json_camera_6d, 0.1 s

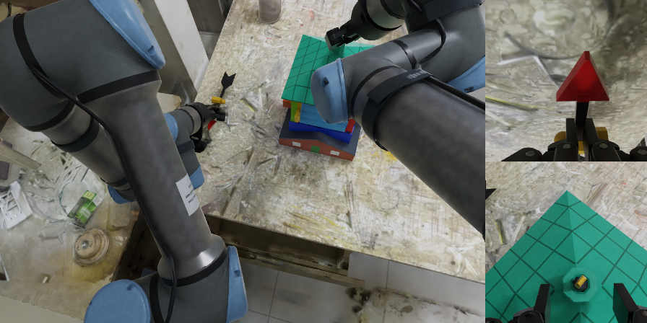R 211 -254 659, -8 -7 99, 91 -40 5, 46. L -85 -167 990, 33 -33 88, -93 -24 26, 7. Camera 885, -13 -40 -91
{"right": {"position": [0.211, -0.254, 0.659], "rotation": [-0.396, -0.913, -0.100, 0.915, -0.401, 0.045], "gripper": 0.046}, "left": {"position": [-0.085, -0.167, 0.990], "rotation": [-0.127, 0.913, 0.388, -0.934, -0.242, 0.263], "gripper": 0.007}}

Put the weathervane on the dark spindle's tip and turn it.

{"right": {"position": [0.211, -0.254, 0.652], "rotation": [-0.397, -0.912, -0.100, 0.914, -0.403, 0.046], "gripper": 0.046}, "left": {"position": [-0.076, -0.172, 0.974], "rotation": [-0.101, 0.916, 0.387, -0.927, -0.227, 0.297], "gripper": 0.000}}
